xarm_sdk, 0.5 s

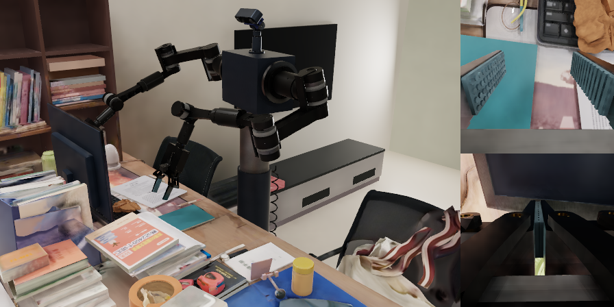R 825 -431 166, 81 10 -57, 57 7 82, 0. L 533 67 110, 45 1 -89, 27 -96 12, 64. Base. Head 0 49. Camera 1033 1601 863, -44 -83 -34, -88 47 0
right.set_servo_cartesian([825.0, -431.1, 165.6, 125.1, 0.0, 97.2])
right.set_gripper_position(0)
left.set_servo_cartesian([532.8, 67.3, 110.5, 172.2, -25.9, 19.1])
left.set_gripper_position(641)
base.move(0.0, 0.0, 0.0)
head.move(0.0, 49.1)

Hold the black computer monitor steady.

right.set_servo_cartesian([828.7, -431.7, 166.5, 125.0, -0.3, 96.9])
left.set_servo_cartesian([501.7, 102.5, 103.9, 169.5, -11.9, 52.4])
left.set_gripper_position(518)
head.move(0.0, 49.0)
